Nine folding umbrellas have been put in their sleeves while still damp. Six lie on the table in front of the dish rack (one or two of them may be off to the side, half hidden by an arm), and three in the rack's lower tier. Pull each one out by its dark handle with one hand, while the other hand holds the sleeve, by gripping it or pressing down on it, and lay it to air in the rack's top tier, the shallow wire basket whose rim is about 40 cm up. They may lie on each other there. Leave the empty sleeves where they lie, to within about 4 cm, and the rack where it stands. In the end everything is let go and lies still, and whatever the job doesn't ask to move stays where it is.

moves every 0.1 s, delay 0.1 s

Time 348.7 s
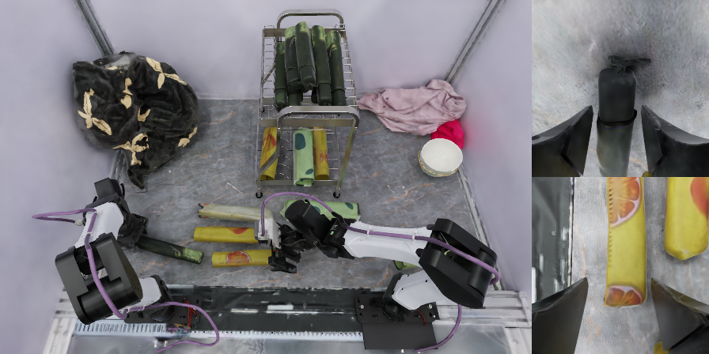C559 R499728321423563494497506600065 L402737336474596507523499597050

R487464502504495510500 L507506491496502497500
R486467501504494510500 L505504493497501498500
R486468501504494510500 L504504494
R486469502505494510500 L503504495
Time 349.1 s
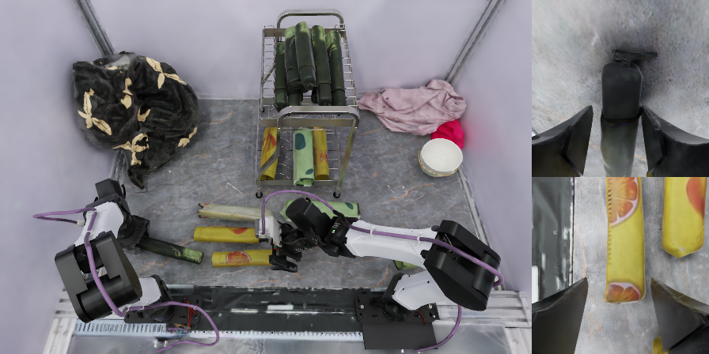C559 R500726321423564494498507600065 L403738335477597505524501597050

R485468502505494511500 L502503497
R486471502505495510500 L501502498
R491480501503496507500
R495491500502498504500
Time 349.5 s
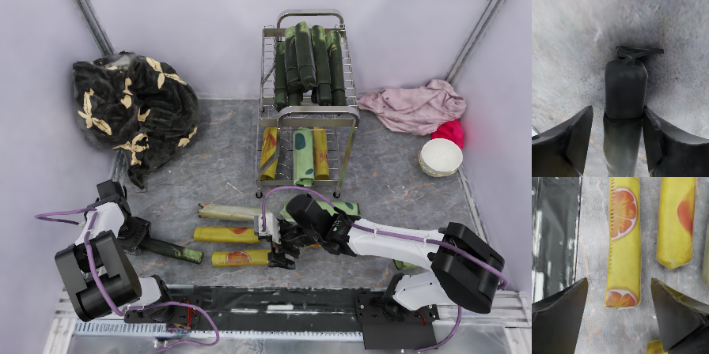C559 R497720321419558493494504600065 L404739334478597503525502597050

R498498500
hold
hold
hold
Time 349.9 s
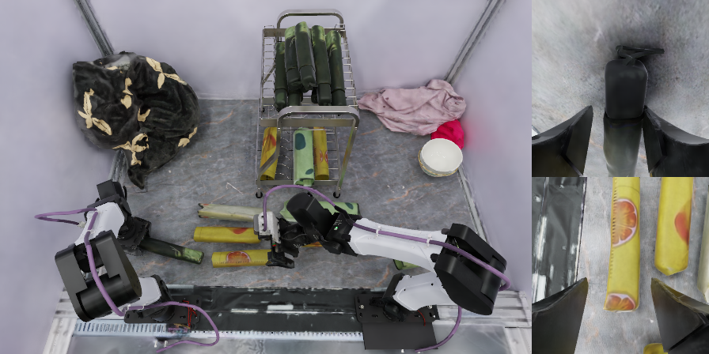C559 R496718321418556492492503600065 L404739334478597503525502597050

R500502500
R501503500
R501503500
R502504500
